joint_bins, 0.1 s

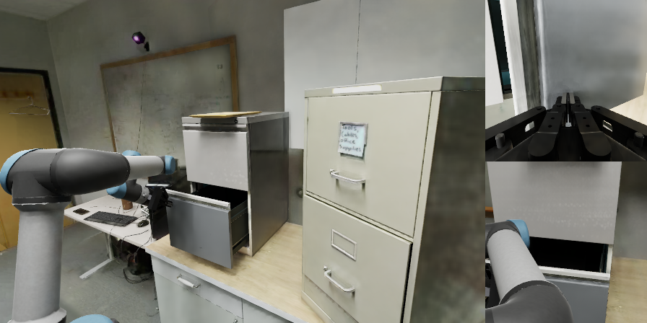R joints -151 -71 83 25 113 -73, 542 344 292, 83 2 -56, -56 0 -83, 1. Camera -183 -561 739, 81 54 -23, 54 -84 -4

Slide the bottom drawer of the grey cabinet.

127 130 125 129 127 127 0
